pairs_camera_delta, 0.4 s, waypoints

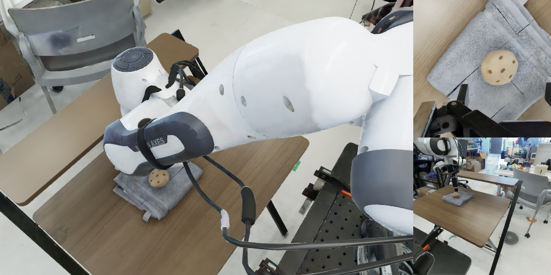R -124 68 848, -1 58 82, -100 6 -6, 89. Camera 812, 0 -58 -81

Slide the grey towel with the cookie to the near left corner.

position x=-1 y=+4 z=+13 rotation rx=+0.2 ry=+0.1 rz=+0.0 grip=+1
